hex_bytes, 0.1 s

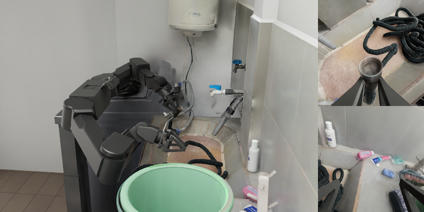R 91 609 1211, 93 34 -12, -3 -27 -96, 99. L 92 637 1679, 53 76 -36, -65 9 -75, 21. Base. Camera 834, 0 34 94, 100 0 0

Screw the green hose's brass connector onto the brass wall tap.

80080080080080080002B7C77C47887E58457E9FFF800800800
